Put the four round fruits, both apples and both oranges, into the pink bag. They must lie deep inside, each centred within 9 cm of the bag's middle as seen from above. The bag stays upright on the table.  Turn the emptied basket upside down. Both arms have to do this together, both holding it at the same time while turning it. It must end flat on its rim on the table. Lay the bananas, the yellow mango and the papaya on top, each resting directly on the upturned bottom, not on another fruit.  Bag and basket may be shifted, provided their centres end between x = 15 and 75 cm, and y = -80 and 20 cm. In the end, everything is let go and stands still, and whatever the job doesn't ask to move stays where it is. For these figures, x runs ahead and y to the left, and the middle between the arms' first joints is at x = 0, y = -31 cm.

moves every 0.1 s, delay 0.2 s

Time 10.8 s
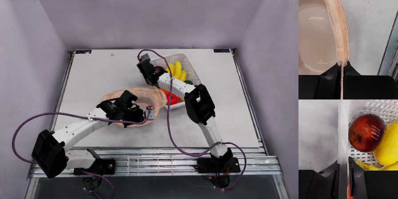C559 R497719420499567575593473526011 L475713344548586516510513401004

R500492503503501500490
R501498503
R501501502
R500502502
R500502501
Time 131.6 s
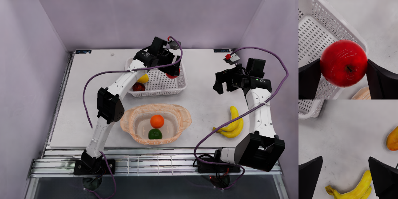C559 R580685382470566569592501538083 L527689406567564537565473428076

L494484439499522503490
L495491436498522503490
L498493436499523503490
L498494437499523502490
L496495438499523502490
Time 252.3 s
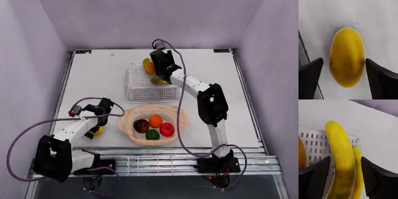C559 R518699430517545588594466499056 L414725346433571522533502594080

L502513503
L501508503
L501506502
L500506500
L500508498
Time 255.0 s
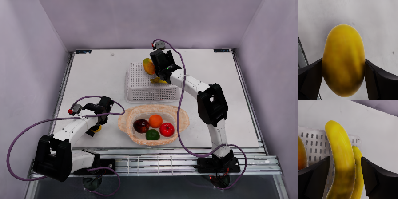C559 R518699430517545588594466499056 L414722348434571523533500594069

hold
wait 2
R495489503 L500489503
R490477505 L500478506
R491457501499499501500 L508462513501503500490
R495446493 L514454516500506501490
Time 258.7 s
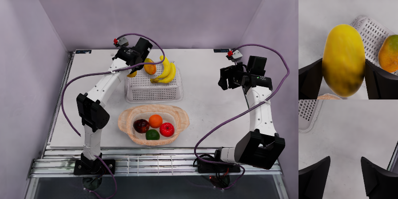C559 R583683385477566572595497532056 L468679407460565565583495556069

R489505491499495504500 L519507510497506498490
R489505491499495504500 L517509509497506498490
R491504492499496503500 L517509508497506498490
R494502495500497502500 L516508508497505497490
R497500497 L516507509497505497490
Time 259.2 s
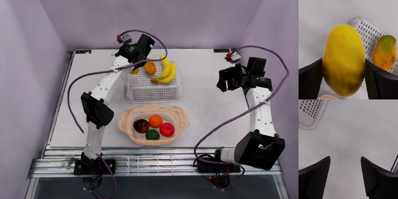C559 R581684383473566570593500537056 L471677410463564567585495552069

L516508507497505497490
L513511504497504498490
L511512502497503498490
L510511502498503498490
L510510502498503497490
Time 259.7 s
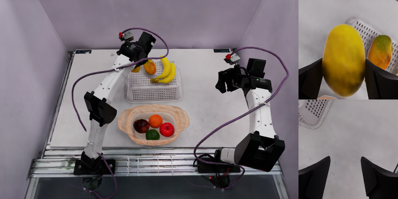C559 R580684382470565569592501539056 L473676412464565568587496550069

L510511503498503497490
L510511503498502497490
L510509503498502497490
L508507503
L506505503
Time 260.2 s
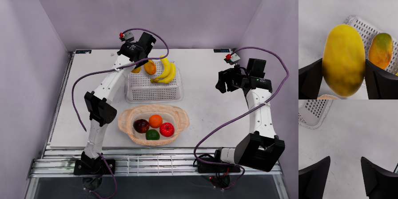C559 R580684382470565569592501539056 L474677412466566567587496549069

L504501503
L501497502
L500496501
L500497501
L499497501
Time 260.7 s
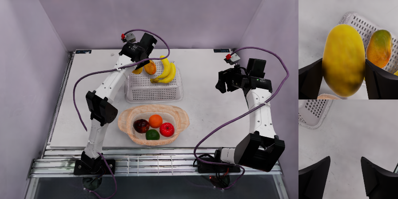C559 R580684382470565569592501539056 L476680412468568566588495548069

L499498501
hold
hold
hold
hold
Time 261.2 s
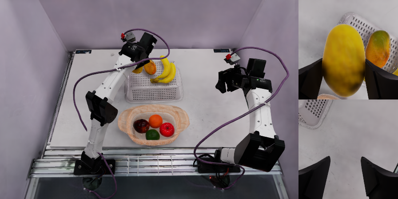C559 R580684382470565569592501539056 L476679412468567567588494547069

hold
L499512499498500502490
L498524498495500503490
L498537497492500505490
L497539495491500504490
L498529496494500503490
L499528497496500501490
L500524498
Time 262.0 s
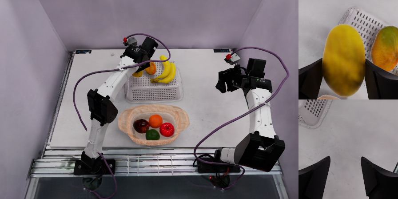C559 R580684382470566569592501539056 L475688412465570562588501548069

L500522498
L500508498
L501501499502500497490
L500497498503500497490
L499498497502500498490
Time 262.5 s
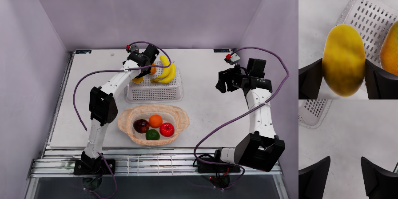C559 R580684382470566569592501539056 L475700412463572559588507547069

L498499495
L498495497502500498490
L498496497502500498490
L498493497502500498490
L499491497
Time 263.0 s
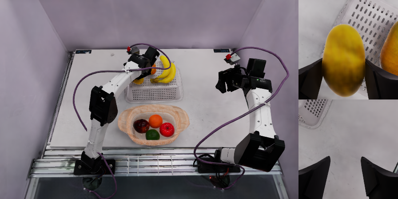C559 R580684382470566569592501539056 L476703412463572559588506547069

L499491497502500498514
L499491497502500498512
L498491497501500498512
L497492495
L497492495
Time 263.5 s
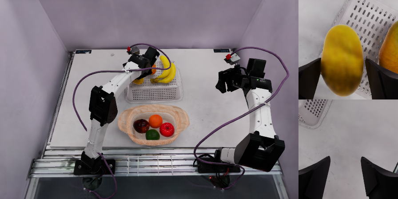C559 R580684382470566569592501539056 L476703413464571560588505547080

L498492495
L498492496
L499494497
L499498497
L499503498
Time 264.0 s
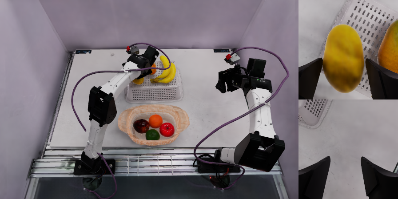C559 R580684382470566569592501539056 L476701412465571561588503547081

L499505498
L499504499
L499502499
hold
hold
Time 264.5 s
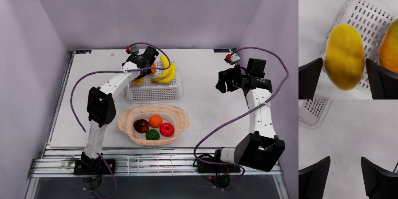C559 R580684382470566569592501539056 L476701412465571561588503547081

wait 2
L501491503502500500500
L502482505503500499500
L503460506504500499500
L503441506504501499500
L495435500503508500500
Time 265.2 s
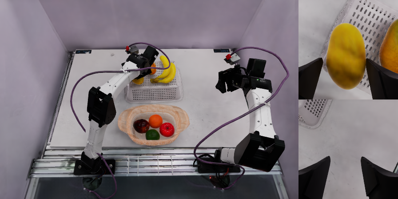C559 R580684382470566569592501539056 L476699411465571561588503547081

L484447490499516504500
L470473478495521508500
L462476478497522506500
L461472481501521502500
L466473490506522498500
